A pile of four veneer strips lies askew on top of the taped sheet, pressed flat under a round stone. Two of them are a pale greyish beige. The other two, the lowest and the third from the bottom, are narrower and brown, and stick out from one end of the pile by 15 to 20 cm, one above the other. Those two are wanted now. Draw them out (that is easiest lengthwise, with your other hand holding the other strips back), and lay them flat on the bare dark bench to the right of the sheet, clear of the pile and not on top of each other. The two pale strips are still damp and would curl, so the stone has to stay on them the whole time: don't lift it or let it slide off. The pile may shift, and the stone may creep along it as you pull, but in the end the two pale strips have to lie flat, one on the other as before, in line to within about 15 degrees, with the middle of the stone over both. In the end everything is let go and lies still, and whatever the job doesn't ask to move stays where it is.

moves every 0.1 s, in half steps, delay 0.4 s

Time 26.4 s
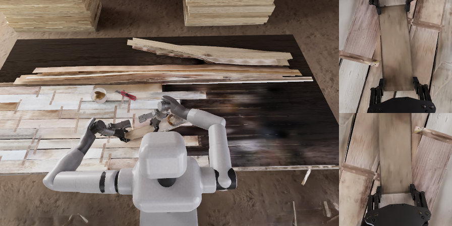C560 R470804394464592486465500594062e558722359 L429803380551585516531500405061e372727295

R524510518502504494500e506488502 L448510490499496507490
R524510518502504494500e503488503 L447510489499496507490
R524510518502504494500 L454510492498498506490
R523510517502504494500 L455512494498498506490
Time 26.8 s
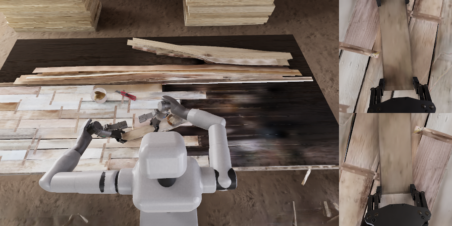C560 R470804394464592486465500594062e558721359 L424803378550585516531500405062e370723293

R523510517502504494500 L450512491498496506490
R524510518502504494500 L442512488499496507490
R526510519504506495500 L441512489499496507490
R524510518504506495500 L445512488499496507490
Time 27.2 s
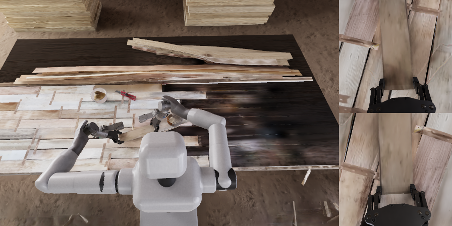C560 R471804394464592486465500594062e558720360 L419802377550585516531500405061e369719292

R524510518502504494500 L448510487498496506490
R523510517502504494500 L447510489496496507490
R523508517502504494500 L458510491498498506490
R521508515501504496500 L457510489498498506490
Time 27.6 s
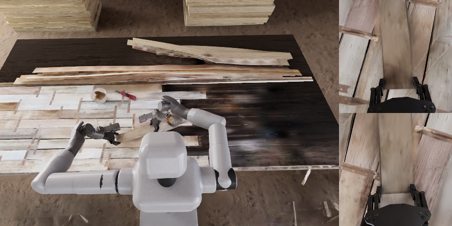C560 R471804394464592487465500594062e558720360 L413803375550585517531500405062e369715290

R521508515501504496500 L452512488498496506490
R520508517503504497500 L451510487499496504490
R520508514504504495500 L451510487
R520508514502504494500 L446510486499498507490
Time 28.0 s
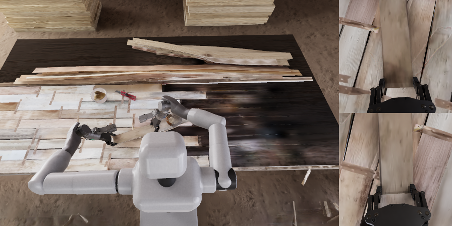C560 R471804394464592487465500594062e558720360 L408803373550585517531500405062e368711290

R518508513 L451510487498498506490
R518508513 L448510487498498506490
R518508513 L457510489498498506490
R518508513 L458510488498496506490
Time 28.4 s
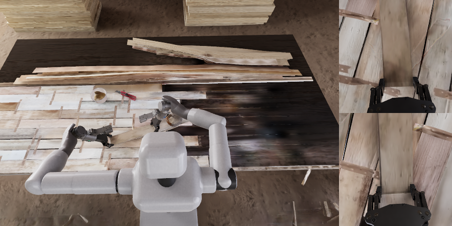C560 R471804394464593487465500594062e558720360 L403803371550585517532500405062e368707289

R518508513 L452510486498496506490
R518508513 L448510485498498506490
R518508513 L448510485498498506490
R518508513 L450510484498496506490
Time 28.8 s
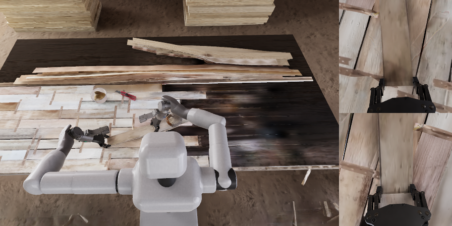C560 R471805394465593487465500594062e558720360 L398803370550585517531500405062e368705289

R518508513 L453510484498496506490
R518508513 L455508485498498506490
R518508513 L455508488498498506490
R518508513 L464508490498498506490
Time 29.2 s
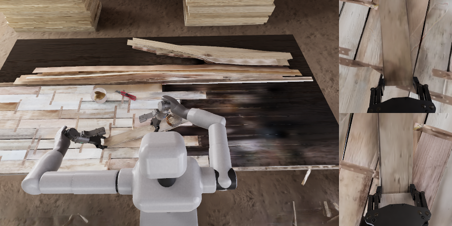C560 R471805394465593487465500594062e558720360 L392803368550585517532501405062e368702289

R512504510503504497510 L469506490498498506490
R508500509503504497510 L471504491498498506490
R502496507501504498507e497486503 L480500493
R498494506e495486503 L484500494
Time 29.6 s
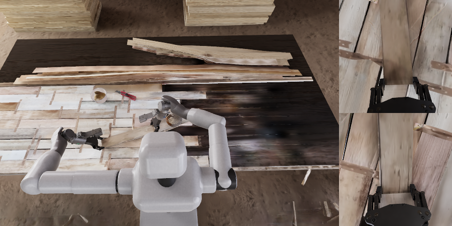C560 R471805394465593487465500594062e558720360 L388803367550585517532501405061e368701289

R499494504 L487500494
R493498499 L491502495
R490500497 L493502496
R490500497 L493502496
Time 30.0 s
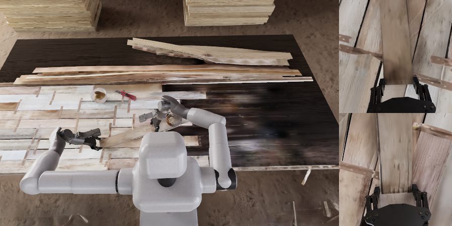C560 R471804395465593488467500594071e558719360 L385802366548586517532501405061e368700289

R491500498 L494502498
R491500498 L494502498
R490500497 L494502498
R490500497 L494500498
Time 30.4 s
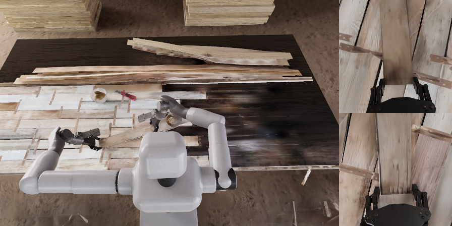C560 R470804395466593488467500594072e557718360 L385802366548586517532500405061e368699289

R490500497 L494500498
R491500498 L496498499
R491500498
R490498497
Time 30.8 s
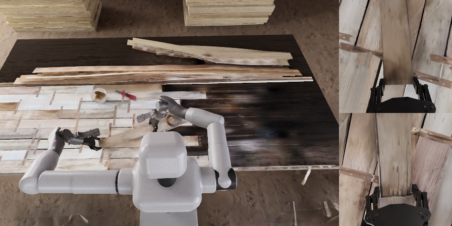C560 R469804394466593489467500594072e556718360 L385801365548586517532500405061e368699289

R488498498 L497498500
R488498498
R493498499
hold
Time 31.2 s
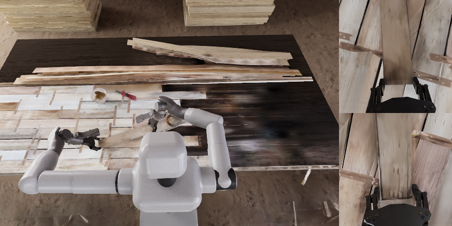C560 R467804394466593489467500594072e554719360 L384801365547586517532500405061e368698289

hold
hold
hold
hold
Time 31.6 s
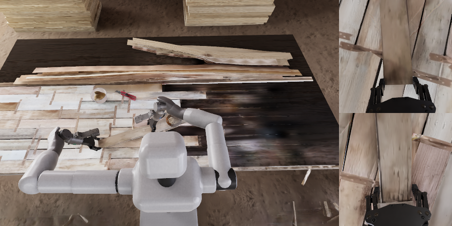C560 R466804393466593489467500594072e553719360 L384801365547587517532500405061e368698289

hold
R510506503500500500489
R520510507500500500489
R525512508500500500493
R516508506 L490500497
R512506505 L482500493
R510506503 L485500493
R510506503 L485502493
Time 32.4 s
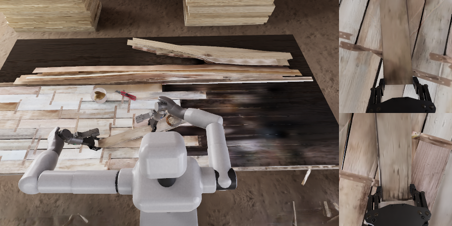C560 R467804394465593488467500594062e554719360 L384801365547587517533500405061e368698289

R510506503 L487502494
R510506503 L487502494
R510504503 L490502494
R509504502 L495502496
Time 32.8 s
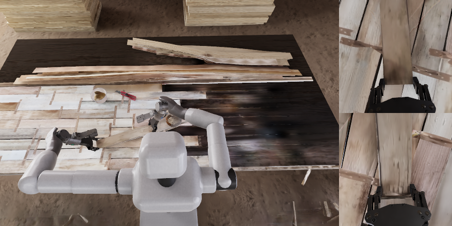C560 R467805394465593488467499594062e555719360 L381801364547587517533501405061e368697289

R504504501500500497510
R498504499500500497510 L503500500
R493502496500500497507 L506500500
R491500495 L508500499
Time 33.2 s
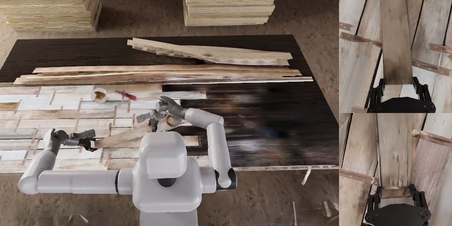C560 R468805394465593488467500594062e555719360 L378801363547587517533501406061e368697289

R491500495 L508500499
R491500495 L508502499
R490500497 L508502499
R490498497 L506500500
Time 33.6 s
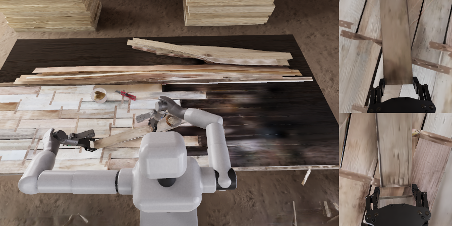C560 R467805394466593488468500595071e554719360 L377801363546587517533501406061e368697289

R491498495
R491498495
R488498495
R488496495
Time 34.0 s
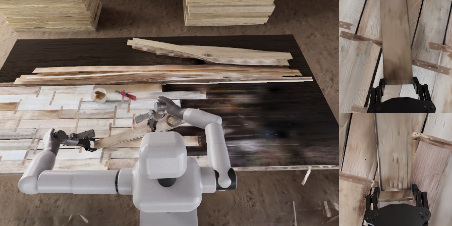C560 R466805394466593488467500595072e553719360 L377801363547587517533501405061e368697289

R488496495
R490496497
R491496498
R496498499
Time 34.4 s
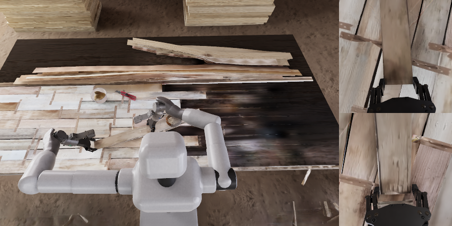C560 R464805393467593488467500595072e552719360 L378801363547587517533500405061e368697289

R496498499
R496498499
R497498497
hold
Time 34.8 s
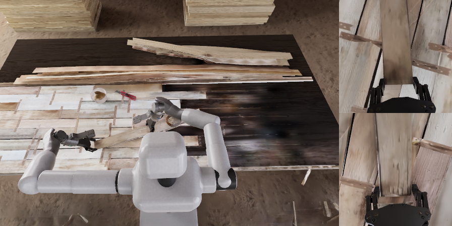C560 R463804392467593488467500594072e551719360 L378801363547587517533500405061e368697289

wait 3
R500500500500500500463
R502500501500500500463
R502500501500500500474
R502500501500500500474
R500500500500500500474
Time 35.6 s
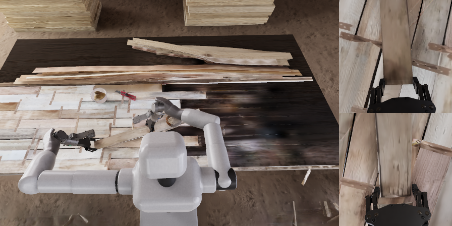C560 R463804392466593488467500594066e551719360 L378801363547587517533500405061e368697289

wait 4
L500500500500500500514
L500500500500500500512
L500500500500500500510
hold
hold
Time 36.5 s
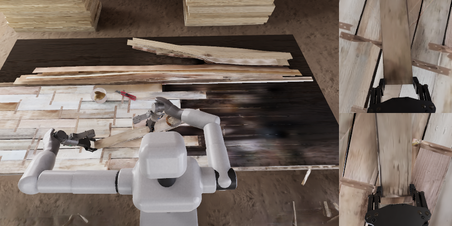C560 R463804392466593488467500594061e551719360 L378801363547587517533500405061e368697289

hold
hold
R518458507 L472472490
R534416513 L443444481
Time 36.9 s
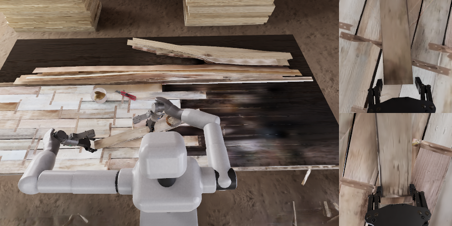C560 R463804392466593488467500594061e552718360 L378801363547587517533500405071e368696289

R537388521 L439432482
R535384517 L461430488
R522420511 L481454494
R508458509 L491480498
R503478500 L498492499
R504480501e504472501 L498490499
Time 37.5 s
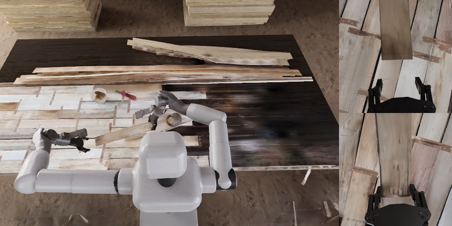C560 R469788394466593487467501594061e558711361 L370790360548586517533500405071e369690289

R504482501e504472501 L498490499
R509486505 L498492499
R506486502 L500494500
R504488501 L500494500
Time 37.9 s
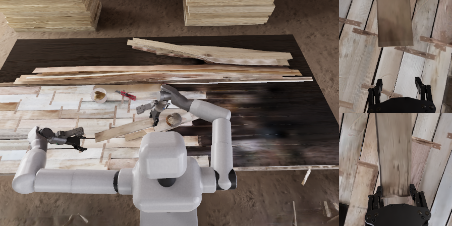C560 R471779395466593488467501595061e561705362 L368785360547587517533500405071e370686288

R503490500 L500494500
R503490500 L500494500
R503490500e500476500 L498494499
R502488501e498474499 L498494499
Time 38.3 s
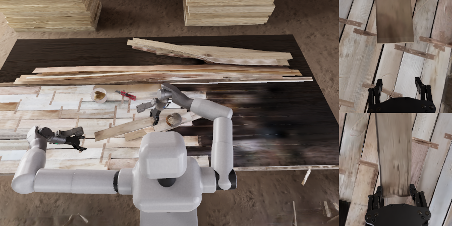C560 R472776396466593488467500594061e562701362 L368784360547587517533500405071e370685288

R505492504 L498496499e503488505
R500492500 L498496499e503488505
R501492498 L498496499
R501492498 L499494502
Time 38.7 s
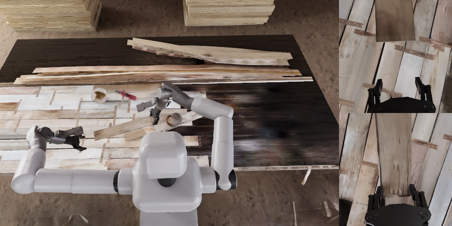C560 R473774396466593488468501595061e562699362 L368783360547587517533500405071e371684288

R501492498 L499494502
R503492500e501478498 L500494500
R503490500e500476497 L499494502
R506494502 L500496500
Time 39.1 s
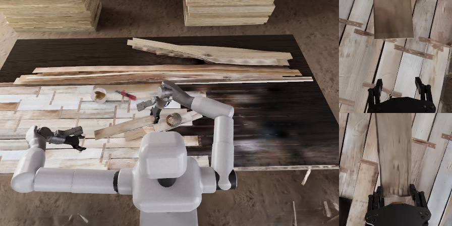C560 R473772396466593488467500595061e562697361 L368782360547587516533500405071e371683289

hold
hold
hold
hold
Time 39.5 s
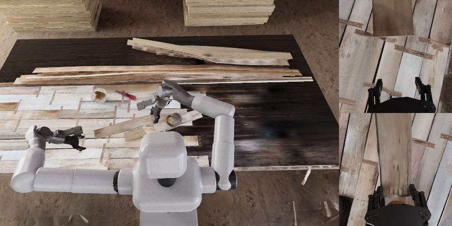C560 R474771396466593488468500595061e562694361 L368782360547587517533500405071e371682289

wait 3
R505500507502502501490e506500500
R520500520502508501490e518498497
R547502537503516500490e534496494
R573502556504524501490e552494489
R598504567506532502490e568494482
R623504575506540502490e582494475
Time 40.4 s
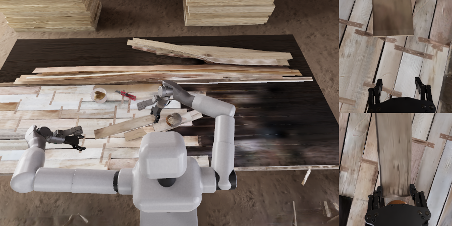C560 R475771397465593489468500595061e564693361 L368781360547587517533500405071e371682289

R645506576506546502490e589494466
R668508574507550501490e597496454
R688510562507554501490e602498442
R704512547506558502490e603500430
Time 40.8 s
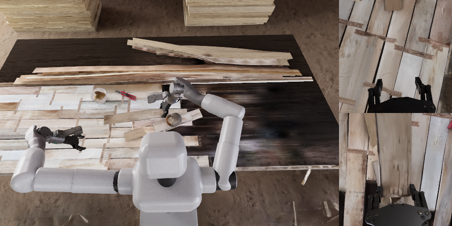C560 R491771409463593499487496599061e575693358 L368781360547587517533500405071e371682289

R717518529504560501490e601504418
R722524507504562501490e594508407
R723528481503562503490e588512396
R718534456500562503490e577516390
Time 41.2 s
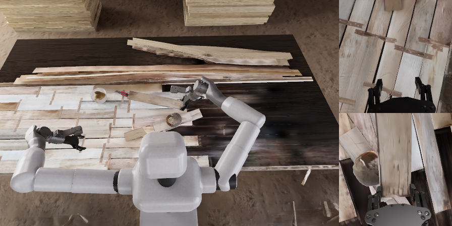C560 R526773423464592518525491596061e594692348 L368781360547587517533500405071e371682289

R709540436497562503490e566520385
R689546416496560505490e551524384
R668550401496556505490e540526385
R644552391493552505490e527528387
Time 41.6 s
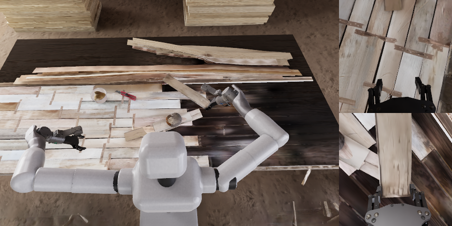C560 R566777425473590533560488579061e611693331 L368781360547587517533500405071e371682289

R618552388493548505490e517528396
R596552387493544505490e509526403
R575552390492538506490e501524415
R552544408492532506490e495526428
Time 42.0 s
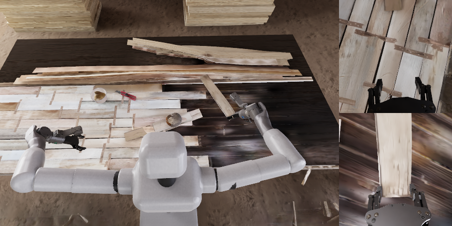C560 R610787406489591541590492542061e623699305 L368781360547587517533500405071e371682289

R534532429495526506490e494522442
R520522449498518506490e494514458
R511514468497510503490e497508476
R504506485e498504490
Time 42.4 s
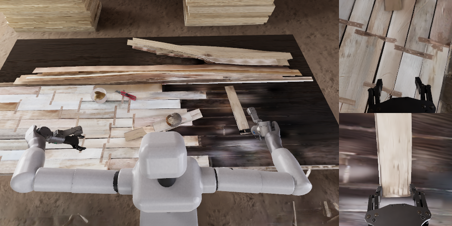C560 R629798384498593538599497513061e625704286 L368781360547587517533500405071e371682289

hold
hold
hold
hold
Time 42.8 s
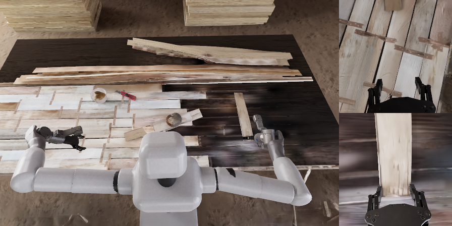C560 R633802374499593536600500502061e624707278 L368781360547587517533500405071e371682289

R501508498
R501516498
R502516501
R503510500
R503504500500500500514
R502502501500500500512e500490506
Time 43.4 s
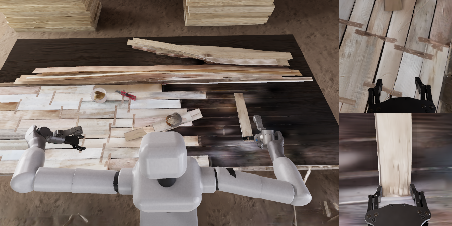C560 R632803374499593536600500502061e624707278 L368781360547587517533500405071e371682289

R502502501500500500510e500490506
hold
hold
hold
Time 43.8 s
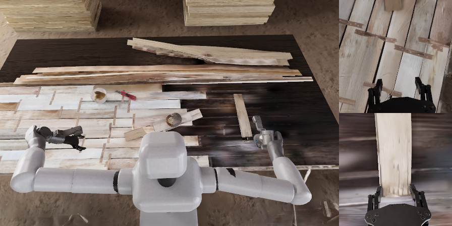C560 R632804374499593536600500502066e624707279 L368781360547587517533500405071e371682289

hold
R500460500
R499418502
R499398507
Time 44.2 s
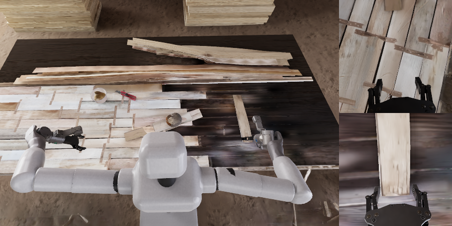C560 R633805374499593536600500502072e624706279 L368781360547587517533500405071e371682289

R498396509
R499438507
R499478507
hold
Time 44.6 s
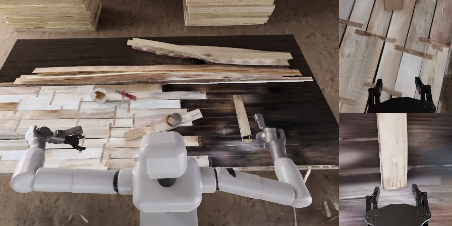C560 R633795373499594534600500502072e624707276 L368781360547587517533500405071e371682289

hold
R496498505e500500503
R487496518503494500500e504496514
R472492542506488500500e507490529
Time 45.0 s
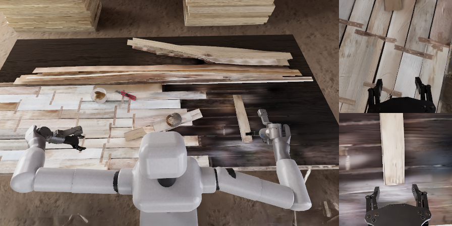C560 R633785374499593536600500502072e623707273 L368781360547587517533500405071e371682289

R460490560506482500500e510486547
R447488575506476500500e511482564
R431486588507470501500e508478577
R412482598509466502500e503474589
R395484600510462501500e497474597
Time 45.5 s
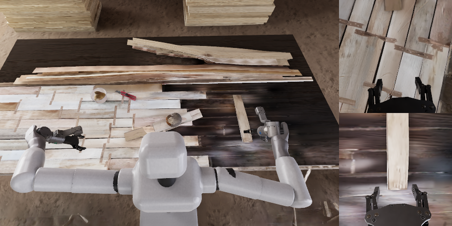C560 R629783380497592538600500507072e624706277 L368781360547587517533500405071e371682289

R372486599509458502500e489474606
R356486593509454502500e478470613
R340482590509450502500e466468618
R325488574507448504500e455470619
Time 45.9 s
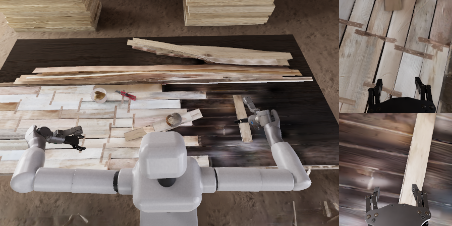C560 R613779399487590542596500530072e625701293 L368781360547587517533500405071e371682289

R312492558506446502500e442474616
R304498536503444503500e430476614
R297500520505442504500e418480606
R298506500503442503500e410482597
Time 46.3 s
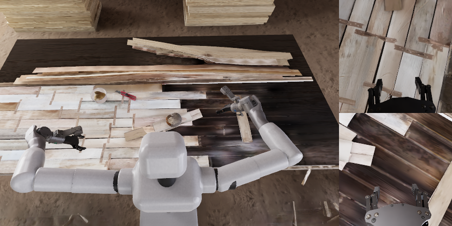C560 R581776418470586541580499560072e619696316 L368781360547587517533500405071e371682289

R302510480500442503500e402486588
R311510460500444503500e399490577
R324512448500446503500e399492564
R339514437499448502500e398496553
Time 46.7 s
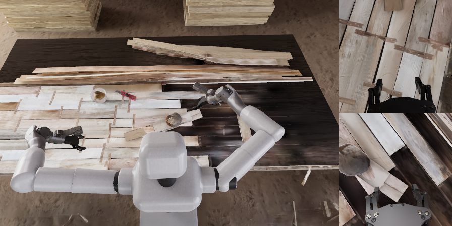C560 R540774425453583528549498587072e605691338 L368781360547587517533500405071e371682289

R355516430499452502500e401498542
R373516427499456502500e409500533
R395516429497460500500e418502522
R414514435497466500500e429502516
